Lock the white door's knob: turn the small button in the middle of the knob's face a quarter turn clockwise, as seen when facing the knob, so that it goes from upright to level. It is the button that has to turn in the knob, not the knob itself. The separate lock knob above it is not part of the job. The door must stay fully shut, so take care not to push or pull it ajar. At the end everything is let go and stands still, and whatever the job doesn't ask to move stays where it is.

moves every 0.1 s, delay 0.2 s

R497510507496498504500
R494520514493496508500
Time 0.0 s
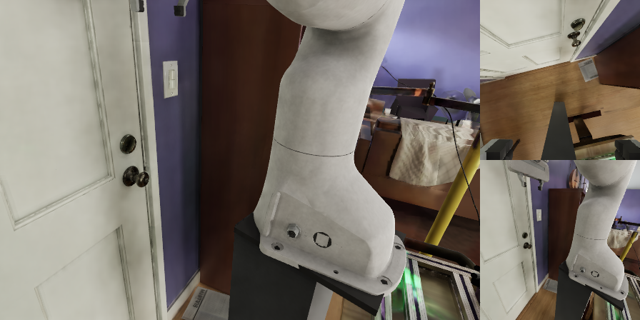C525 R462495390502600500561499579079e550408320

R490536523489495513500
R488543526488493516500
R488550529489493519500
R489553532491494521500
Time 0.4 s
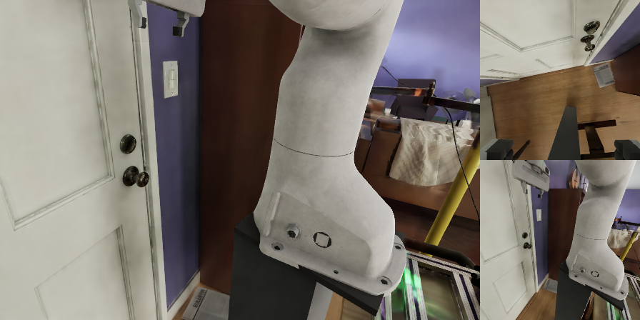C525 R460506397489599488555516582078e545406328

R489555531494495522485
R490557531496495522485
R492556529499496522486e419514541
R494543523501498517495e436515529
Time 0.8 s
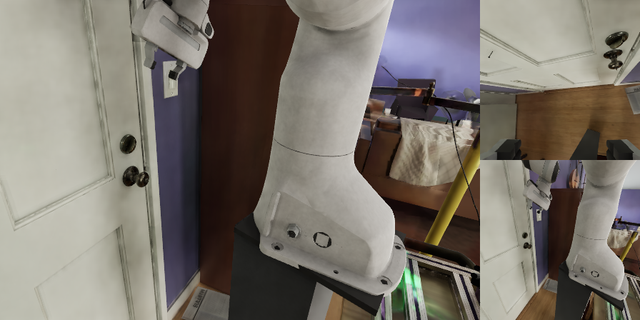C525 R457526408465590474540539583062e527404348

R493549526503499520494e432525534
R492556527505500522494
R492562527506501523489
R492562525509503523484
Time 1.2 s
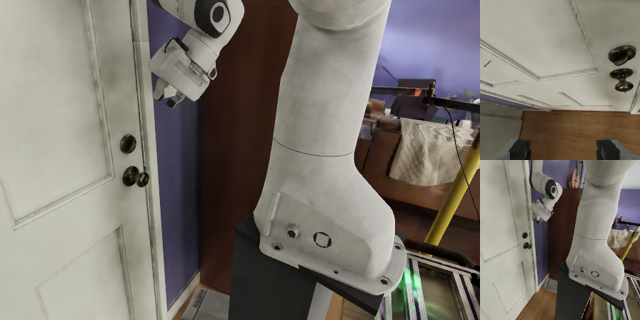C525 R454549418440576475524547585044e499414365

R490558523511504523495
R491556521514506522482
R493557520515507521495
R493554517515508520491
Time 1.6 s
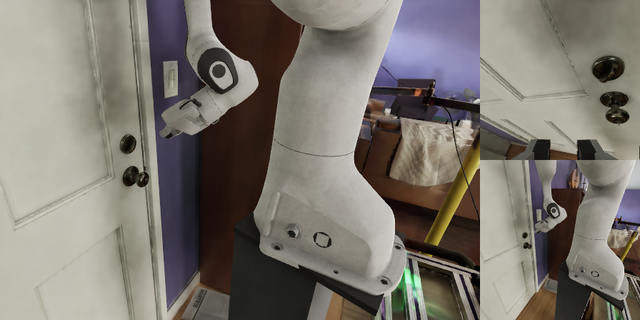C525 R451571426419557486514542590021e483434383

R493552516516509519500
R494549515517510517500
R494547513517511516500e515567529
R495541511515510514500e517562522
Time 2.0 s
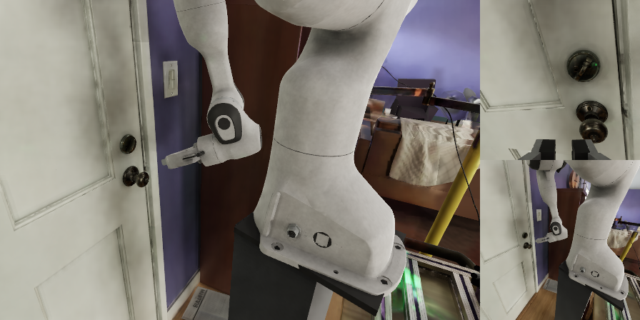C525 R449593433405532508516524596012e481461400

R497537511514510513500
R498528508512509510500
R496523505510507508500
R497515503506505504500
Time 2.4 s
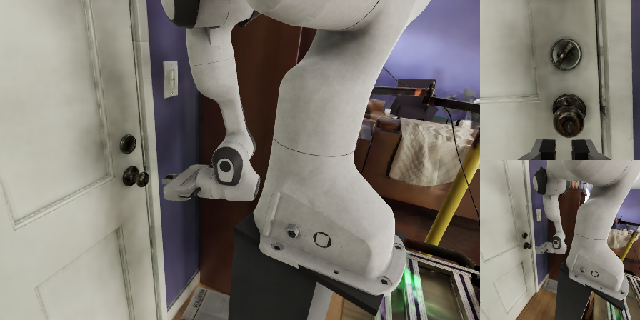C525 R448609437404508527528507596012e487485409

R499509504504503503500
R500504502502502501500
hold
hold
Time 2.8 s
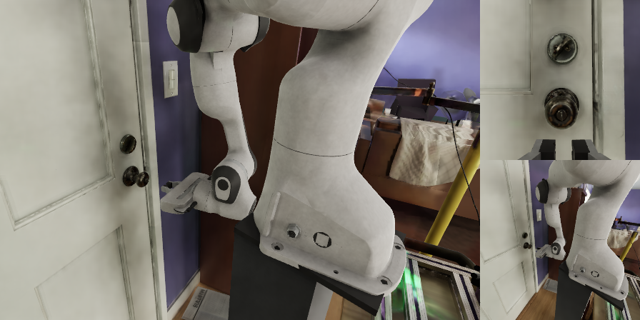C525 R447615438406500534534501594012e489496409

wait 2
R488499504
R477497507
R479498506
R485499505
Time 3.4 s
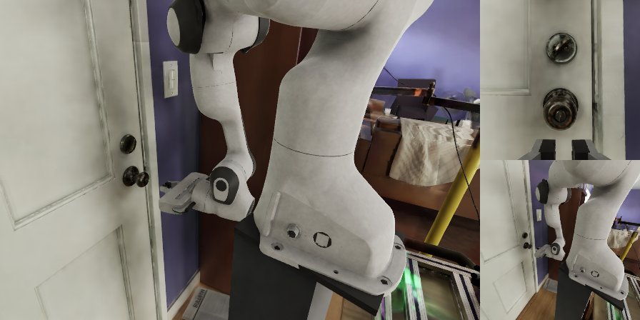C525 R443614440406499534534500594012e488496409

R490500505
R487500505
R488500504
R493500502
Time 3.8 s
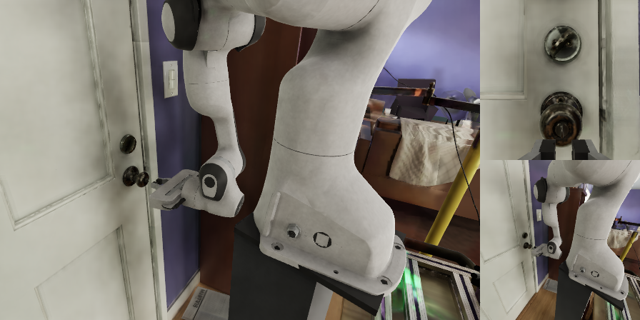C525 R437614442406499534534500594012e487496408

R495500502
R494500502
R493501503
R493501503
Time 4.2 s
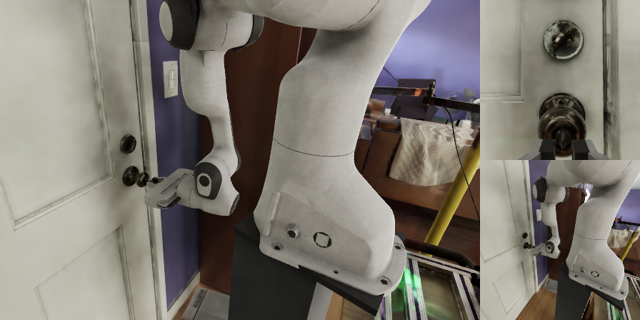C525 R434614443406499534534500594012e486496407

R494501502
R496501501
hold
Re504501502
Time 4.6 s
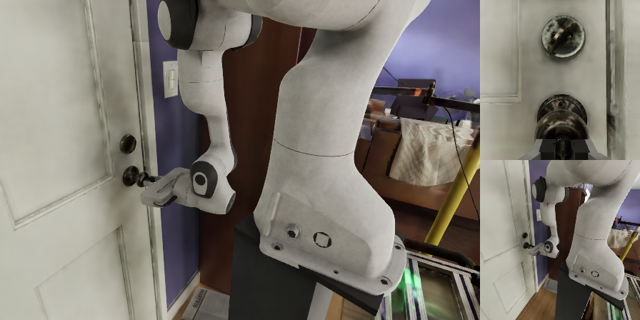C525 R431614444406499534534500594012e485496407

Re504501502
hold
hold
hold
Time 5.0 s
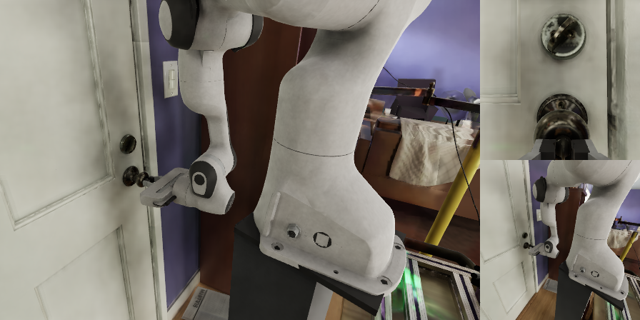C525 R431614444406499535535500594012e486496407

hold
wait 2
R501500500500500500494
R501500500500500500494
hold
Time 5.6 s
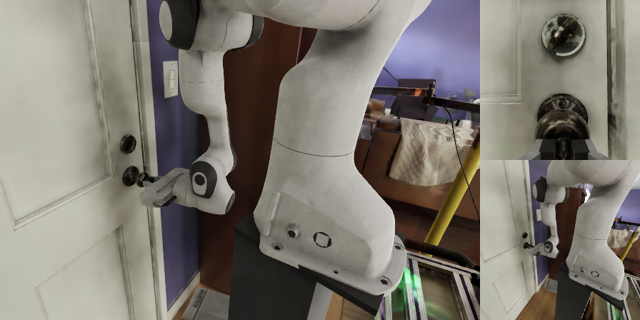C525 R431614444406499534534500594008e486496407

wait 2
R500500500487500505496
R500500500475500510500
R500500500463500514500
R501500500454500517497
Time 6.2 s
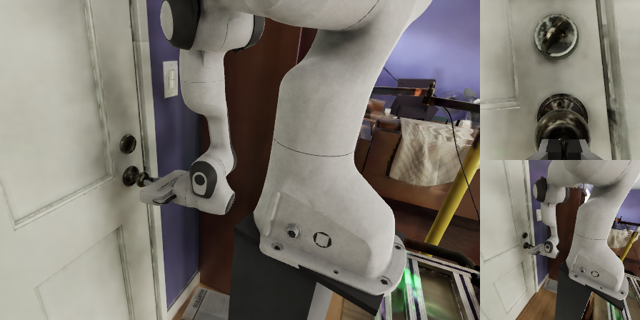C525 R431614444406499534533521592004e488496408

R501500500452499517497
R501500500452499517497
R500500500454499517497
R501500500456499517497
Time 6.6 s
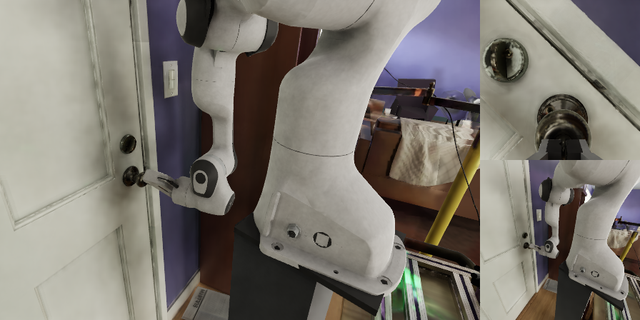C525 R431614444406499534518584552004e495496412

R501500501466500513497
R501500501475500509497
R500500501487500504497
R501500501
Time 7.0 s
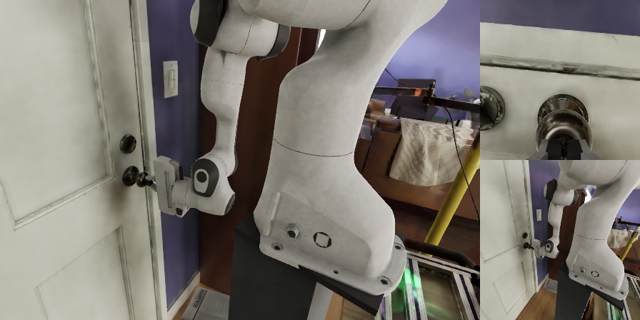C525 R431614444406499534499600501004e500497414

R501500501
R500500501
R500500501500500500520
R501500501500500500520
R500500500500500500518
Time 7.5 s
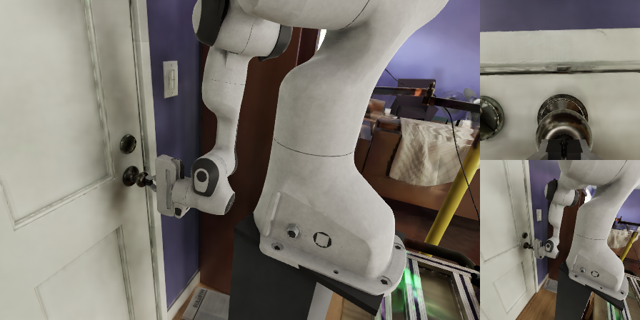C525 R431614444406499534498600499005e501497414

R499500498
R498500498
hold
R509500497500500500515
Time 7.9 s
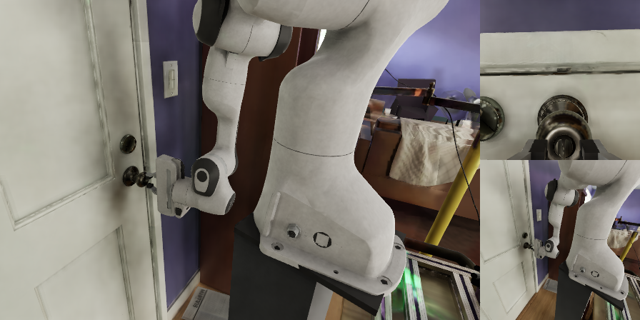C525 R431614444406499534498600499024e502497414

R517501494500500500515
R528499490500500500510
R531498489
R525497490
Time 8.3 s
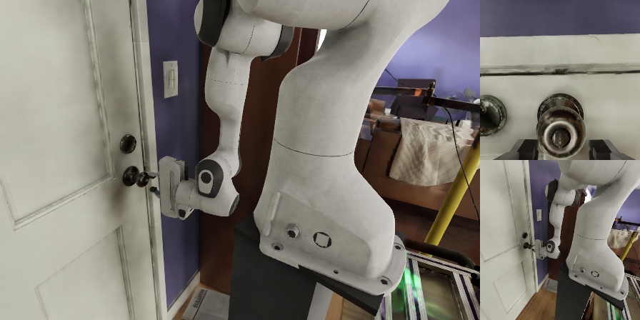C525 R438615442406499534499600498039e503497415

R518498492
R507499496
R502498499
hold
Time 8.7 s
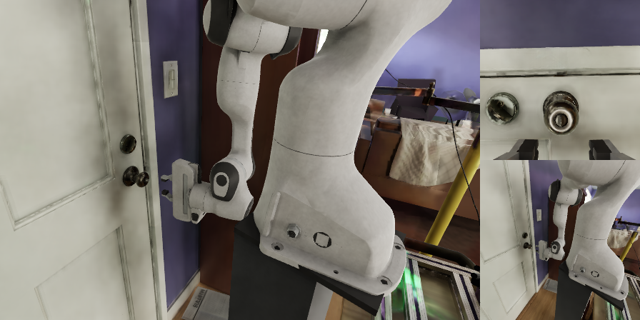C525 R446615439406500535499600498039e507496416

hold
hold
hold
hold
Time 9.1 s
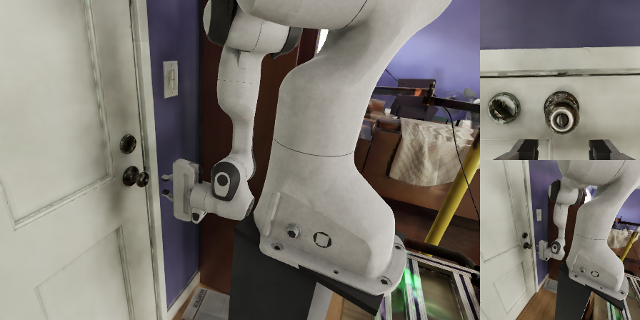C525 R446614439406499534499600498039e507495416

hold
hold
hold
hold
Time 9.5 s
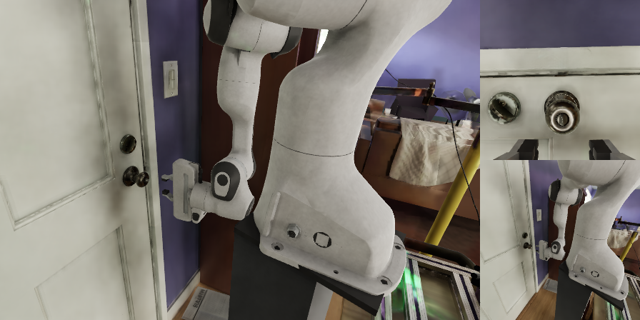C525 R446614439406499534499600498039e507495416

hold
hold
hold
hold
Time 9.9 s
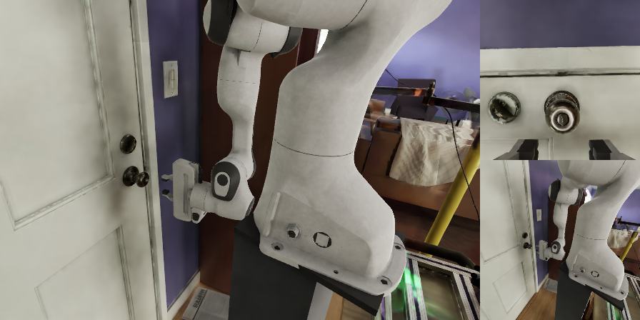C525 R446614439406499534499600498039e507495416

hold
hold
hold
hold
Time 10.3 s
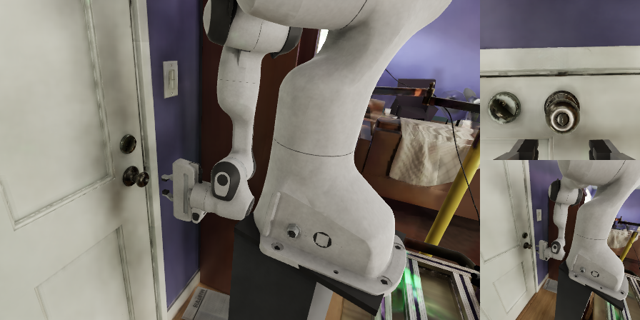C525 R446614439406499534499600499039e507495416

done
